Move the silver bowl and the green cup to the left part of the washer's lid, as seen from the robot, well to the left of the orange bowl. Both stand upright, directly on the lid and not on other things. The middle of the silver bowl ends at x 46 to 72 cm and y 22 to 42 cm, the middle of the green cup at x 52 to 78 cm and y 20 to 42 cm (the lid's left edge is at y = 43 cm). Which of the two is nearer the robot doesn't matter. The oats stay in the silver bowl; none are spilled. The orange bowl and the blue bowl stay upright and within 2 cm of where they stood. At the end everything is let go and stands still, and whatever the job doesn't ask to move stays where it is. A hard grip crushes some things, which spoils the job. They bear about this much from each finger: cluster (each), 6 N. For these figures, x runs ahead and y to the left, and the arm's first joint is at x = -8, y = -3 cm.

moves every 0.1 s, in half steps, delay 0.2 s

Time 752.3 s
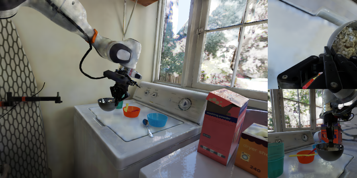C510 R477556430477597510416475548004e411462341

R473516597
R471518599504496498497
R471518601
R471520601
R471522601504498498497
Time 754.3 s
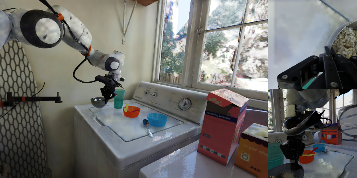C510 R456567471477597507412476542004e417476362

R504520520
R504516518
R503512516
R503510516
R503508516
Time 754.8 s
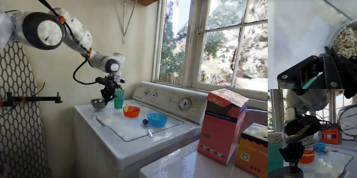C510 R456569472477597508412476542004e417477363

R503508516
R503508512
R501508508
R500504504
R500504502
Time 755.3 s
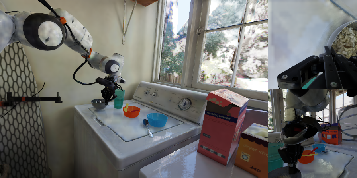C510 R456570474477597509412476542004e418477363

R502504500
R502504498
R502504498
R502504498
R502504498
R502504498
hold
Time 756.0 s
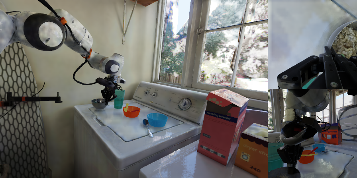C510 R456570474477597510413475542004e418478363

R502502498500500500537
R502502498500500500537
R502500498500500500535
R500494498500500500526
R504470498500498500516
R508448495500498500507
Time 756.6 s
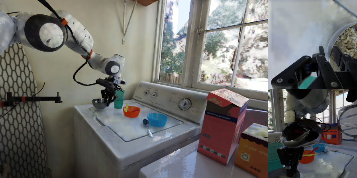C510 R457571474477597510413475542029e418478363

R513412491
R517382484
R520358478498498500540
R520346474498498500540
R510382477498496502540
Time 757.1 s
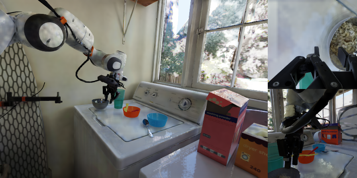C510 R460563474478597511413475543041e418478363

R498424480496496502537
R489462485496496504528
R485482489496496504518
R485486489496496504509
R485486491
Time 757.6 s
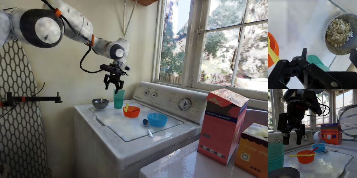C510 R464548472479597512413476543089e418476361

R487484493
R490486499
R494490501
R494494501
R496498500
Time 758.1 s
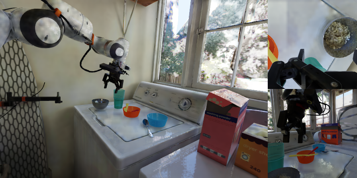C510 R463547471477597510413475542089e418476361

hold
hold
hold
hold
hold
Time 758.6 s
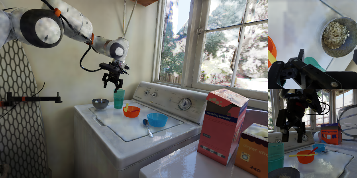C510 R462546472477597510413475542089e418476361

hold
hold
hold
hold
hold
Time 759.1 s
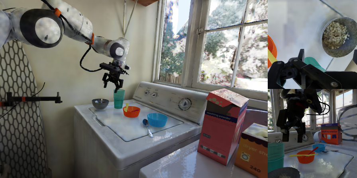C510 R462546472477597510413475541089e418476361

hold
hold
hold
hold
hold
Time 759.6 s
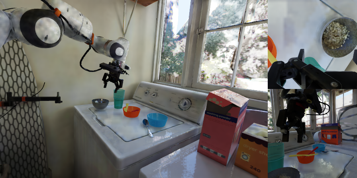C510 R462546472477597510413475541089e418476361

hold
hold
hold
hold
hold
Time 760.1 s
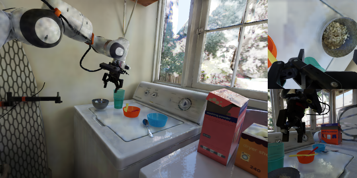C510 R462546472477597510413475541089e418476361

done
